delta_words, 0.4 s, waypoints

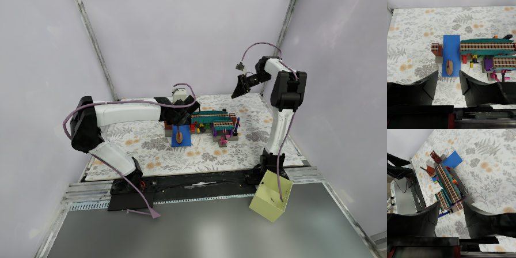R 225 484 789, -86 50 13, 37 42 83, 60. L -72 512 617, -9 49 87, 100 3 8, 59. Camera 707, 0 69 73, 100 0 0

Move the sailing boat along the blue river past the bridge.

R right 1 up 4 away 1 tipaway 1 L left 6 up 6 near 5 ccw 1 open 1
